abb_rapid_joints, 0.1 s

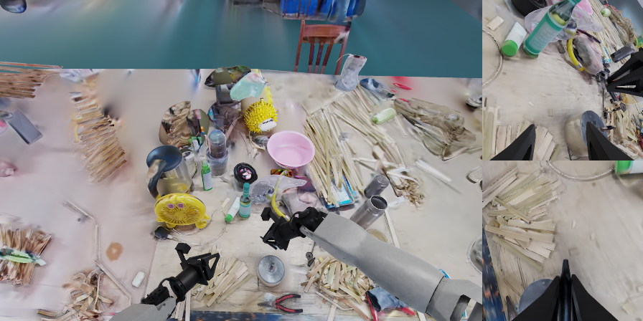R joints -24 -35 61 79 -29 -33 34, 466 -47 147, 1 61 -79, 85 -42 -31, 10. L joints -15 40 -34 -92 67 -2 12, 399 142 171, 70 -60 -38, -26 -71 65, 43. Torso joints -123. Base. Camera 163 60 1009, 61 -2 -79, 0 -100 2
T_ROB_R: MoveAbsJ [-23.7,-35.3,61.4,78.8,-29.4,-33.1,34.1], vmax, fine, tool0;
T_ROB_R: g_MoveTo 10.4;
T_ROB_L: MoveAbsJ [-15.0,39.8,-34.3,-92.4,66.8,-2.1,11.9], vmax, fine, tool0;
T_ROB_L: g_MoveTo 42.8;
Set_torso [-122.5];
Set_base [0.0,0.0,0.0];

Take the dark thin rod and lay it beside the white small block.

T_ROB_R: MoveAbsJ [-17.6,-32.1,54.5,79.9,-36.9,-34.2,26.3], vmax, fine, tool0;
T_ROB_R: g_MoveTo 0.0;
T_ROB_L: g_MoveTo 43.9;
